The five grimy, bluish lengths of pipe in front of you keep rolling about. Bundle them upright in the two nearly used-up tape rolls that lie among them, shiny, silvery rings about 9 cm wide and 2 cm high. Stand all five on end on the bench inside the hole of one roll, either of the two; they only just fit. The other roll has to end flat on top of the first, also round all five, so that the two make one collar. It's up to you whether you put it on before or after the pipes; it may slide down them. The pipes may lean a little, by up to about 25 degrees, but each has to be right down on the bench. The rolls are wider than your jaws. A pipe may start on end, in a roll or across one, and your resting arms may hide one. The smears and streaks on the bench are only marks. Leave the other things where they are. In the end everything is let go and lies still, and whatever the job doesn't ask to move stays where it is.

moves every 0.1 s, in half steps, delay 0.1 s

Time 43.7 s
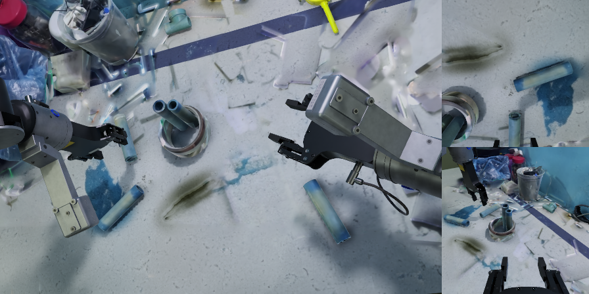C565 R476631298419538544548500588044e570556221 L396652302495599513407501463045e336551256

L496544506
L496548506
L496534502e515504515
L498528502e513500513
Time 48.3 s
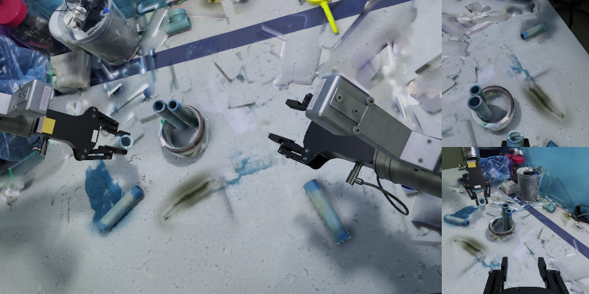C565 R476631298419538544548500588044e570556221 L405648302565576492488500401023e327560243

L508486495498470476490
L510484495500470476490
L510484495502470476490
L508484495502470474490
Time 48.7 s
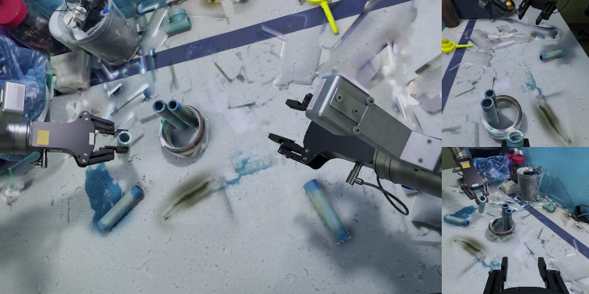C565 R476631298419538544548500588044e570556221 L407645302577564508511500401023e322563234

L508486495504470474490
L508488495506470476490
L511486493506470476490
L511486493506470476490
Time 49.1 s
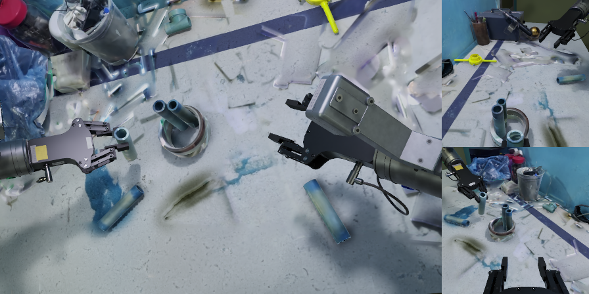C565 R476631298419538544548500588044e570556221 L408642302583548529533501406023e320564225

L511488491508470479490
L511490491510470479490e496518470
L511488489510470479490e498522476
L511488491510470479490
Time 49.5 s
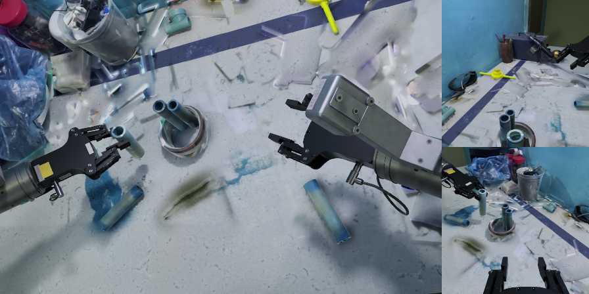C565 R476631298419538544548500588044e570556221 L410639302580533551553501415023e319567220

L516490495512474481490
L522496500509478483490
L531502510507484487490
L535506517505488492490
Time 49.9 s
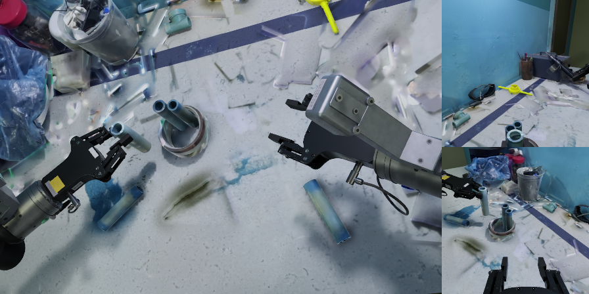C565 R476631298419538544548500588044e570556221 L412636303572518567568500427023e320572220

L523506514504494496490
L519504514
L515506517
L515504517
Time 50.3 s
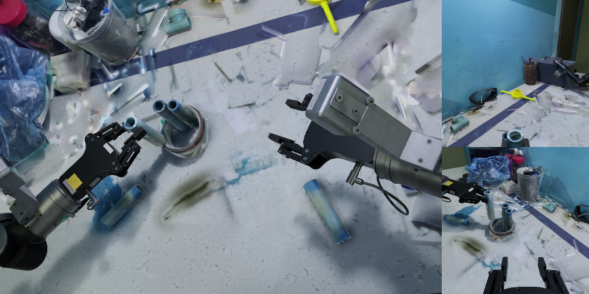C565 R476631298419538544548500588044e570556221 L417638306569515570571500430023e322576225

L511504515500498498490
L509502515
L511502513
L511502513
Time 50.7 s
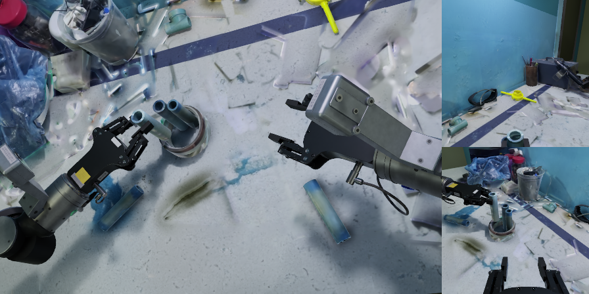C565 R476631298419538544548500588044e570556221 L419638309569514571572499430023e323578228

L509502511
L505502508
L502500506
hold
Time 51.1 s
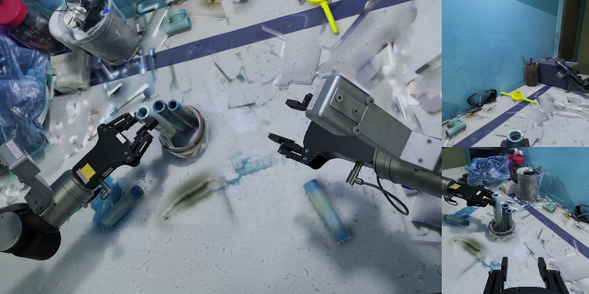C565 R476631298419538544548500588044e570556221 L421639310569514571572499430023e324580229

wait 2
L500504502
L498508502
L498512502
L500514500
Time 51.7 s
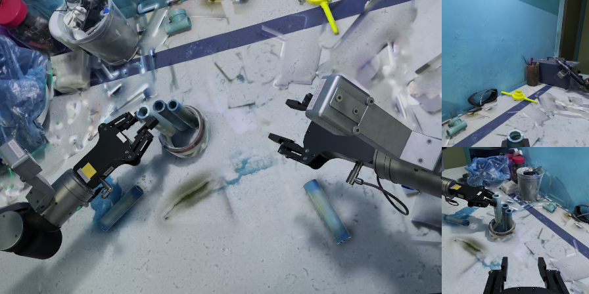C565 R476631298419538544548500588044e570556221 L420640311569514571572499431023e325580230

L502512498
L502512498
L500516498
L500516498
